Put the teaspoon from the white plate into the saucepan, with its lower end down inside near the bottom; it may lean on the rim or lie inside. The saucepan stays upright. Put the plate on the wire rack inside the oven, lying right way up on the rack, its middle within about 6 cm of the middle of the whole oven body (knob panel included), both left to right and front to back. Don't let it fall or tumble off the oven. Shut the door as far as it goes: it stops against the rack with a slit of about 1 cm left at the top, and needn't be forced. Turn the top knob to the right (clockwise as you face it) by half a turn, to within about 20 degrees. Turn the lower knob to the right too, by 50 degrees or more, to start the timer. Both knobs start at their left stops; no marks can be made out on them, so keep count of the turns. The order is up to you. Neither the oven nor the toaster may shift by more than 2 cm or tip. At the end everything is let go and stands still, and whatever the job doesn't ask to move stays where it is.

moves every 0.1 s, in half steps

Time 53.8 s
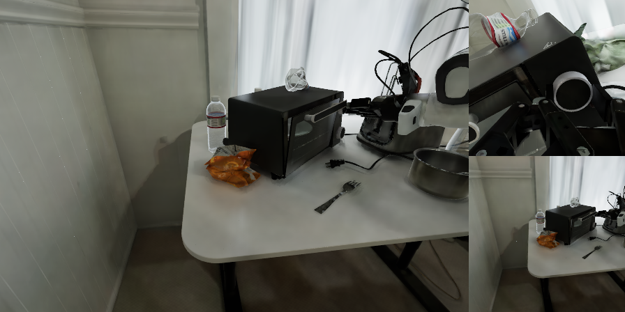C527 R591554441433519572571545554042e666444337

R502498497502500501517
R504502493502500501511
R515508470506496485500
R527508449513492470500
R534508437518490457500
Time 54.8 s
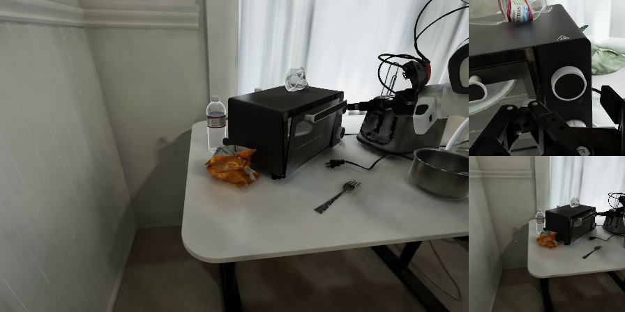C527 R596552436434528570575511566059e665438331

R514536452517486443500
R511540458517486443500
R510540462519488444500
R511540469519490444500
R512540472519490444500
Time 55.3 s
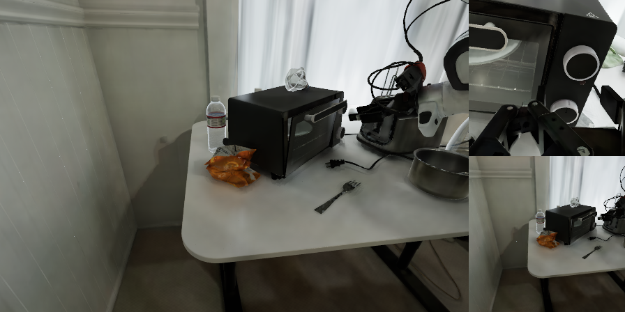C527 R596557432439540568567481572059e661437329

R511540474519490444500
R512540479519490444500
R513542482519490444500
R511546488520488445500
R512550495520488445500
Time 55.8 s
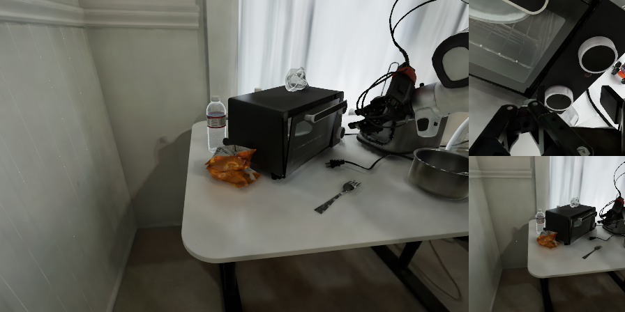C527 R596561431447548570554455572059e657437329

R511556502520488449500e446520510
R510560506518488453500e444524514
R509558505514490460500
R509552505511492465500
R511548504511494469500e424520495
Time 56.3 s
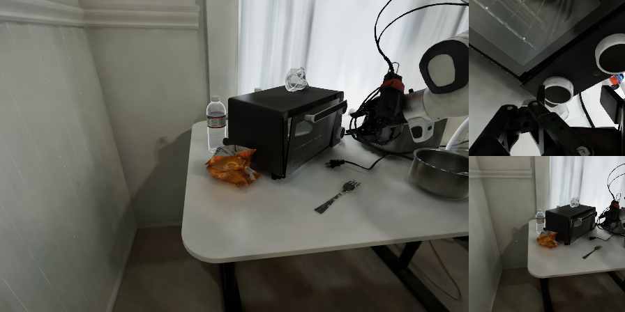C527 R596566433453551572535436568059e648440330

R514544504510496471500e411520486
R508538502511496474500
R502534501510496478500
R503530502508496482500
R511528502505500487500
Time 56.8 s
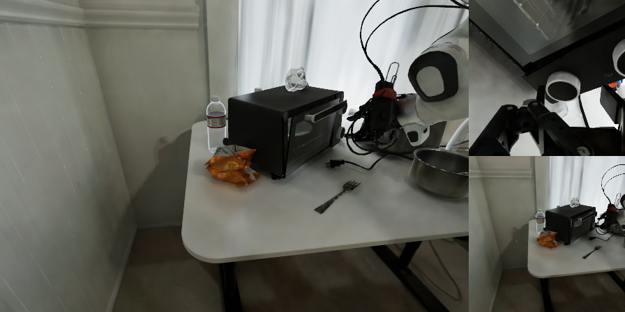C527 R595570435456552573524428566059e634443327

R516522500505502491500e461516491
R521518500504504493500
R520514498503504495500
R515514495501504494500e488504497
R511512493e496502500
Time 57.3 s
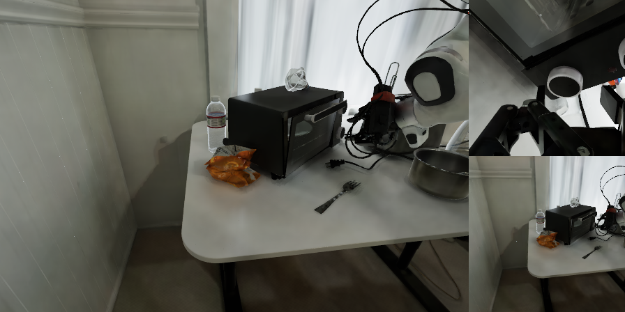C527 R597572435458553574523427565059e630444326

R508508493
R507504495
R505500496e509496501
R502498497e512494503
R502496497e516494505
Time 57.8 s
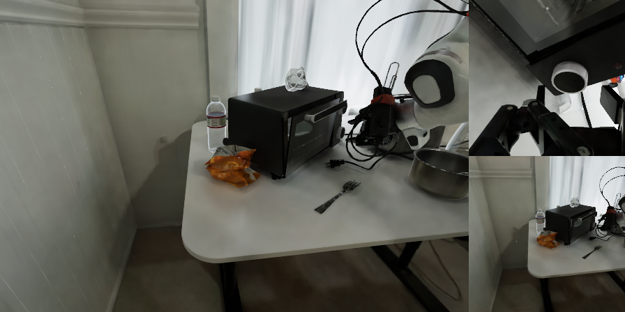C527 R598573435459553574521427565059e628445325

R501496498
R501496498
R500494500e516494505
R500494500e516494505
R500494500
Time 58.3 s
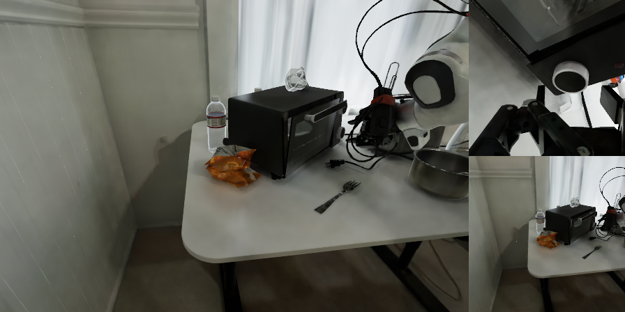C527 R598573435459553574521426565059e628445325

R500494500
R500494500e516494505
R496500507
R493506512
R491510516
R491512516
R489516519
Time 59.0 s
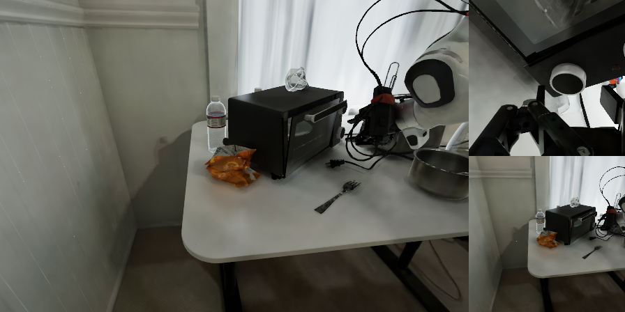C527 R597573435459553574521426564059e628445325

R488520521
R486526524
R485530526e458540508
R486530524e458538505
R489526519
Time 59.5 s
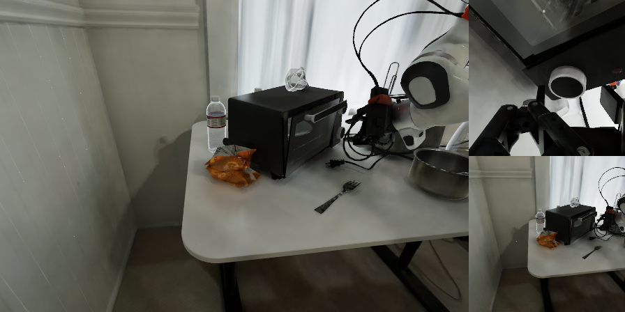C527 R596573437459552575521426564059e627446326

R490522517
R494518515
R495516516
R496514514
R494514510
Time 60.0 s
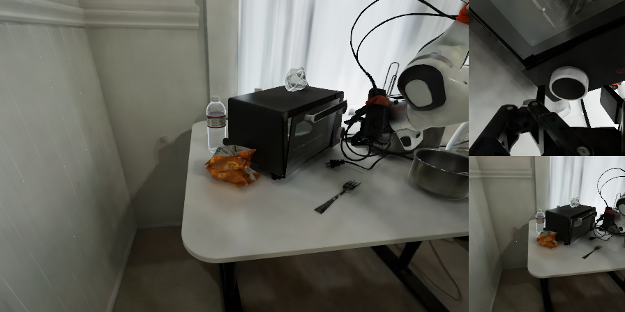C527 R596575438459553575522426564059e624448326

R493514508
R495510504
R499504502
hold
R504496498
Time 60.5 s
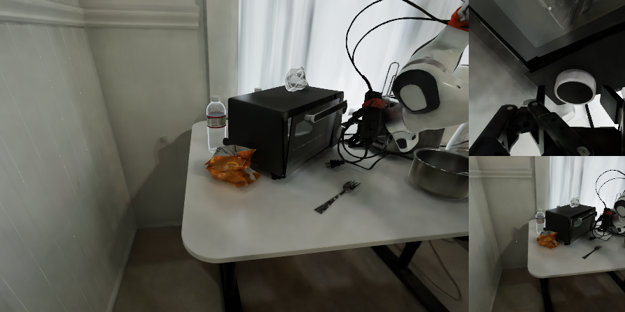C527 R595577439459553574522427564059e622451326

R504494498
R502496497
R500496496
R500496496
R500496496
R500496496
R500496496
R500496496500498500460
R500496496500498500460
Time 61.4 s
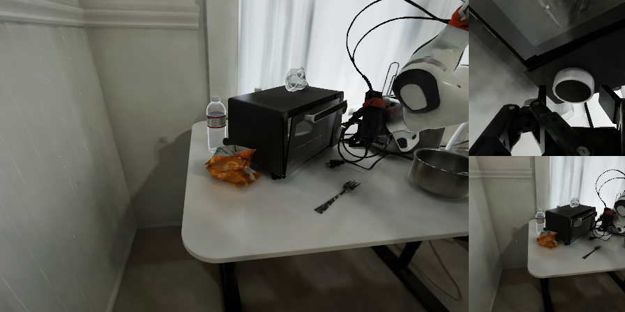C527 R595576439460553575522427564051e622451326

R500496496500498500460
R500498496500498500460
R502498497500498500460
R502498497500498500460
R502498497500498500460
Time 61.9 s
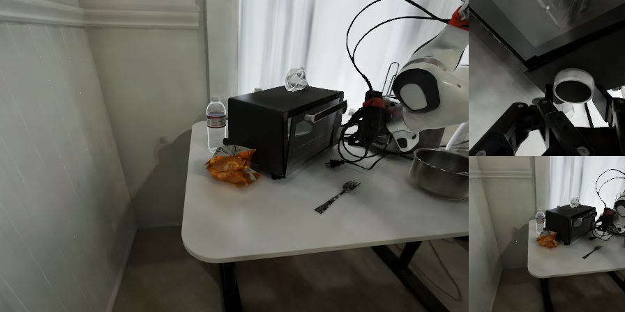C527 R595576439460553575522427564044e622451326

R502498497
R502498497
R502498497
R502498497
R496500500494504510490
R492502502487508522490
R486504504481514533490
R482506508476516537490
R481506510475518539490
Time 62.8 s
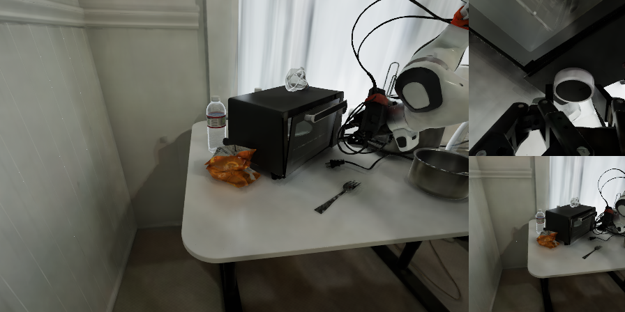C527 R595577439457554573536436568043e626450328

R478506510475518539490e508508514
R478504510475520539490e506510513
R476504509472520540490
R475504511472520540490
R475504511472520540490
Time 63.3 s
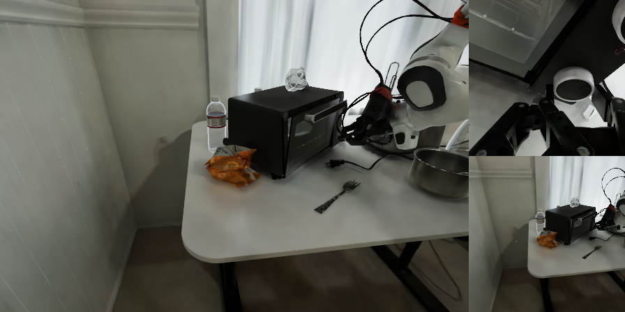C527 R595577438454555570554455571042e629449330

R475502511472520540490
R475502511471520541490
R475502511470520540490
R475502511470522540490
R474502513470522540490e506510513
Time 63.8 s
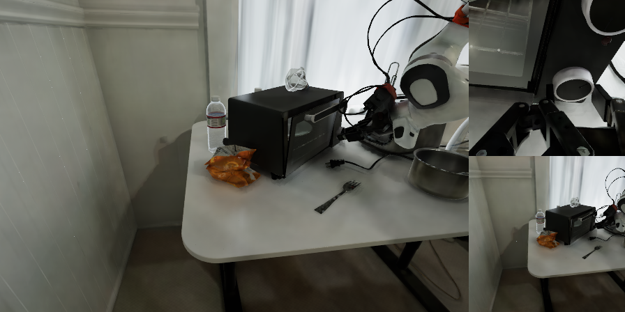C527 R595577438450556566569480569042e634448332

R474502513468524539490
R474500513468524539490
R474500513468524539490
R474500513468524539490
R474500513466524538490
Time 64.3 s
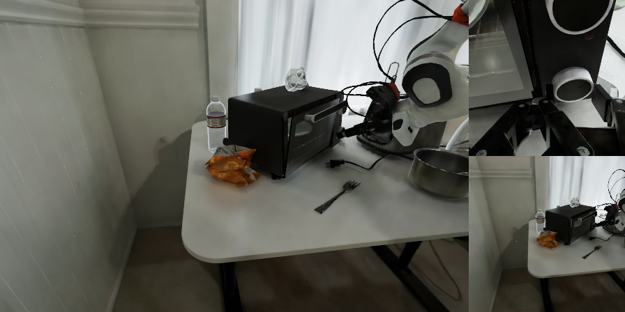C527 R594577438447557563579506561042e637448334

R474500513476518530490
R476500514484512519490
R476500514490508513490
R475500515492506509490
R475500515493506508490
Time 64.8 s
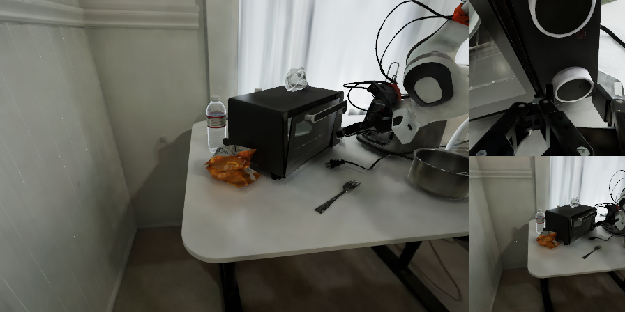C527 R594577437445557561581518555043e639448334

R475500515495506509490
R475500515496504507490
R475500515498504508490
R475500515498504508490
R475500515499504506490
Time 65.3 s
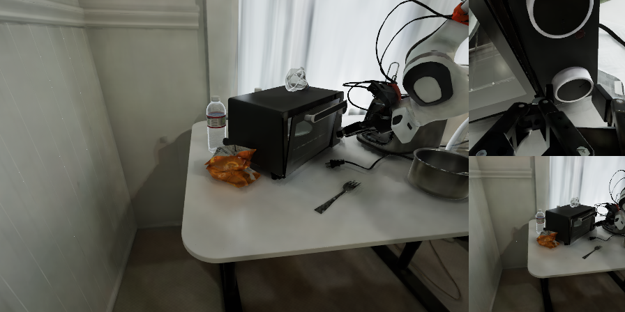C527 R594577437446558561582520554043e639447334

R475500515499502506490
R475500515499502506490
R475500515499502506490
R489498507499502506514
R501498498499502506513
R502498497499502506513
R505500496497502505508
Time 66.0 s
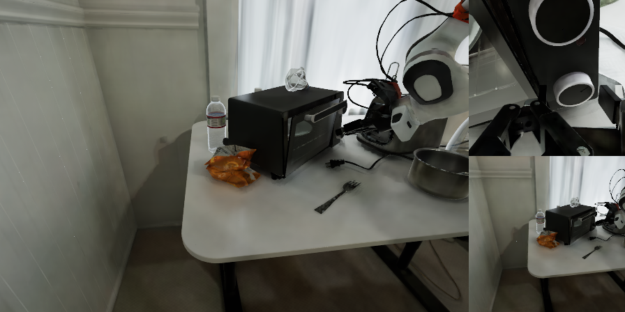C527 R593575438445557561582521554056e639447334

R513498482
R521498468
R527482449496500502506
R531464435497500501506
R532446424499500502513
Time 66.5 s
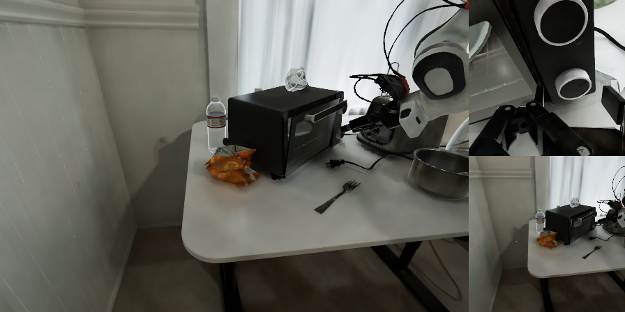C527 R596570433445557561582522553062e642442329

R533432415499500502507
R532428412499498502515
R533428411500498500509
R531444423498498499515
R526458434498498499508
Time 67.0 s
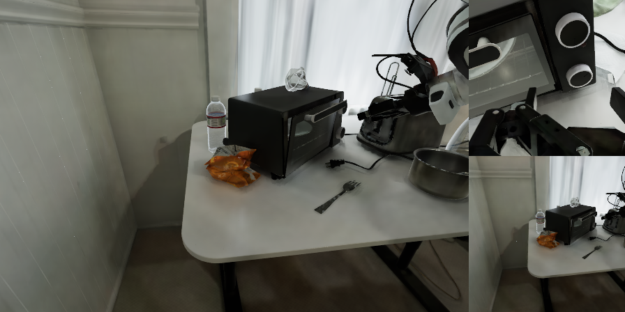C527 R600556421445556562582523553080e648430317

R519482455498498499507
R512500472
R509512484
R505518491
R505518496
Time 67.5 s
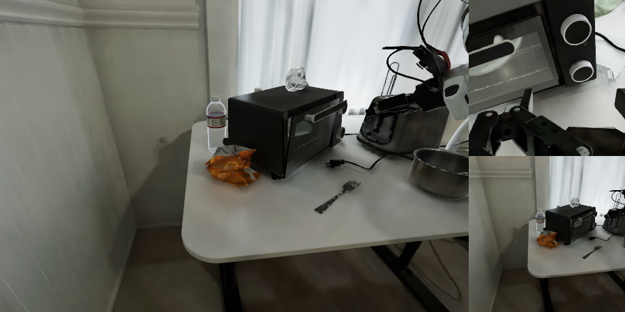C527 R602553417444556562582523553084e651427312

R504516498
R503512502
R502510504
R501508505
R500506507
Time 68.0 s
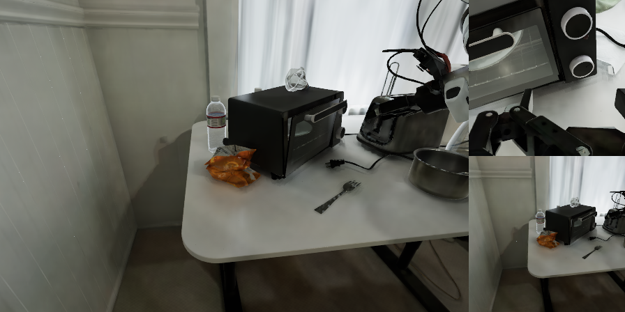C527 R602555416445557561582522553084e651427312

R500504507
R499500509
R498498508
R496498507
R495498504
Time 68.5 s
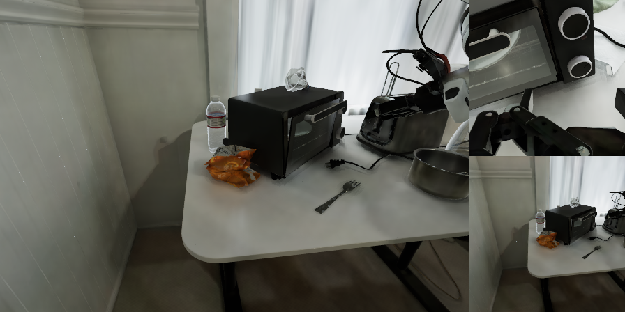C527 R603555417445557561582523553084e651427313

hold
hold
hold
hold
hold
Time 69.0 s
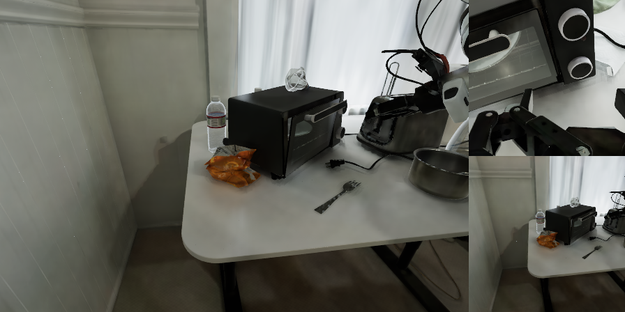C527 R602555417445557561582523553084e651428313

hold
hold
hold
hold
hold
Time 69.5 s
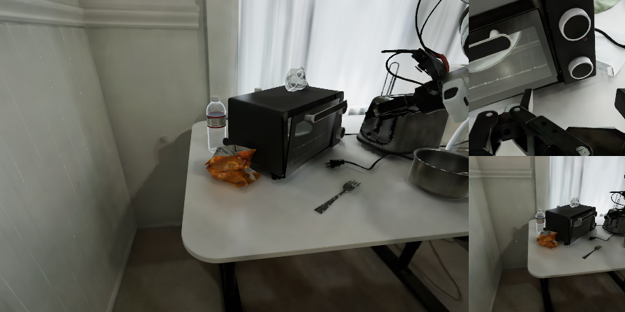C527 R602555417444557561582523553084e651428313

hold
hold
hold
hold
hold
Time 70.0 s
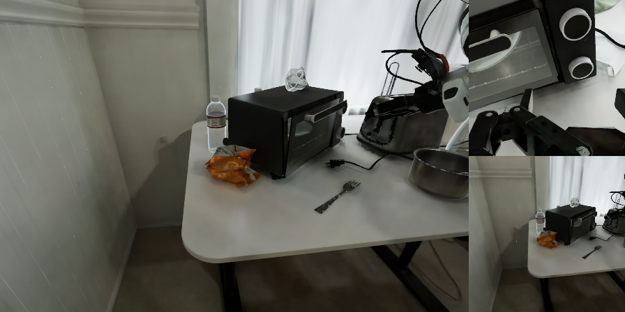C527 R602555417444557561582523553084e650428313

done
